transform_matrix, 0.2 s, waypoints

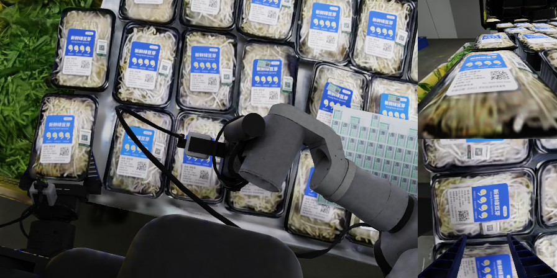R 289 -11 92, 0 32 -95, 100 3 1, 66. L 240 316 41, 97 16 -16, 16 -99 0, 98. Camera 143 -12 1122, 17 4 -98, 21 -98 0
right matrix: -0.029 1.000 -0.004 0.289 0.948 0.029 0.317 -0.011 0.317 0.005 -0.948 0.092; gripper: 0.066
left matrix: 0.161 0.160 0.974 0.240 0.028 -0.987 0.157 0.316 0.986 0.002 -0.164 0.041; gripper: 0.098

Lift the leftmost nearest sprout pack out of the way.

right matrix: -0.029 1.000 -0.005 0.289 0.948 0.030 0.316 -0.011 0.316 0.004 -0.949 0.092
left matrix: 0.110 0.125 0.986 0.235 0.019 -0.992 0.123 0.320 0.994 0.005 -0.112 0.082; gripper: 0.092
